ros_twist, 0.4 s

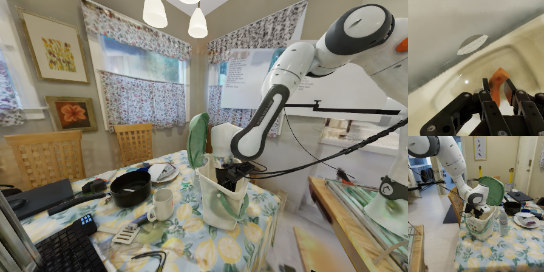R 528 89 66, -18 10 -98, 43 90 2, 28. Camera 460 522 483, 38 -89 -27, -91 -40 3

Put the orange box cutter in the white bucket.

twist: {linear: {x: -0.001, y: 0.001, z: -0.002}, angular: {x: 0.00, y: 0.00, z: 0.00}}
gripper: {position: 0.000}
